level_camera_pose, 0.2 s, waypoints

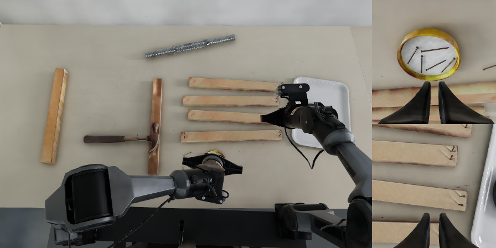R 295 743 298, 0 92 39, 100 -2 5, 9. L 81 783 168, 11 91 39, -98 5 17, 9. Camera 851, 0 94 34, 100 0 0
R574686324500592539600498505009 L520696292511591539402505517009

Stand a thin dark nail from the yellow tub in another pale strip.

R575685325500593537600499502008 L522698292509591541402500522008
